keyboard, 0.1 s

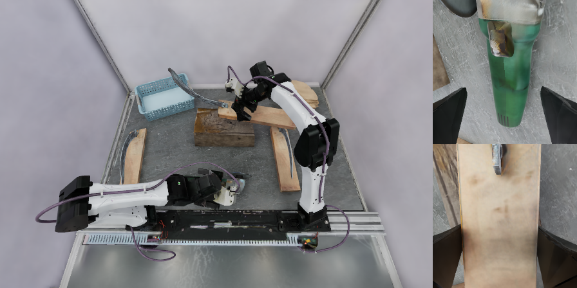R 88 684 553, -59 77 23, 29 -6 95, 81. L -57 768 247, 40 83 39, -12 48 -87, 86. Camera 855, -3 87 49, 100 3 0

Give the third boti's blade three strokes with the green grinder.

R> a11 f4 q2 j1 x41 L> x1
